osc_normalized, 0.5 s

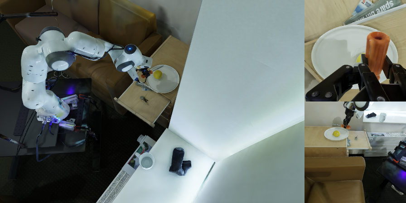R 630 233 173, 26 15 -95, -46 89 2, 29. Camera 626 -601 1354, 2 46 -89, 100 -6 -1

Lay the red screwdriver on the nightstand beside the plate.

[0.106, 0.355, -0.050, 0.001, -0.006, 0.144, 0.99]
